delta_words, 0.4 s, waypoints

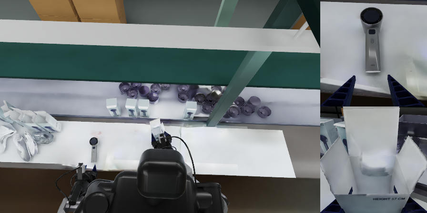R -5 1168 420, -38 26 89, 92 0 39, 68. L -436 1239 214, -5 57 82, 100 0 6, 55. Camera 1304, 1 89 47, 100 -1 0

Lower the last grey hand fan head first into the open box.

R close 4 L right 1 down 32 away 24 tipaway 0 open 1
